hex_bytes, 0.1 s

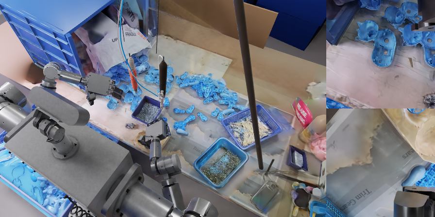R -27 1086 568, 29 95 -8, -38 4 -93, 81, tips -59 -48 147, -83 -140 146, -59 -158 143, -6 -90 64. L -329 976 759, -35 93 11, 86 27 43, 122, tips -61 49 146, -90 185 128, -70 213 122, -11 105 32. Camera 1211, -1 82 58, 100 1 0

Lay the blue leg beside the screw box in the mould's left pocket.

A2072A8A279C8028A153C8008008008008008008008008008008008008008008008008008000AD800800800800800800800800800800800800
